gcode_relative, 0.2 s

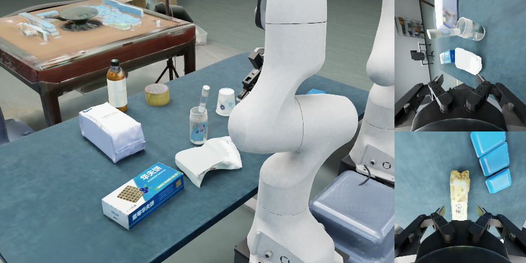R 462 -358 97, 8 25 -97, -96 28 -1, 85. L 307 9 163, 7 78 -62, -3 -62 -79, 85. Camera -386 902 758, 61 -60 -52, -71 -71 0

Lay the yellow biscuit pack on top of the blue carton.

T1 G91 G1 X1.4 Y4.6 Z-17.5 A0.1 B-0.1 C-0.2 S84.6
T2 G91 G1 X-3.6 Y24.6 Z9.9 A-2.9 B-1.0 C2.0 S84.9
